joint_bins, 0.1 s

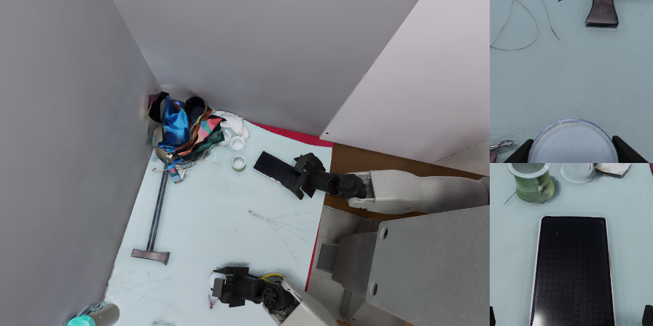R joints 38 -8 11 128 -19 -34 -31, 352 -199 76, 76 -16 -63, -21 -98 0, 89. L joints -18 16 -18 -114 30 31 -39, 476 182 59, 80 14 -58, 17 -98 0, 48. Camera 428 52 966, 8 -25 -96, -95 -30 0

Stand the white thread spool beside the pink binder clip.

128 128 128 128 128 128 128 255 128 128 128 129 128 127 129 9
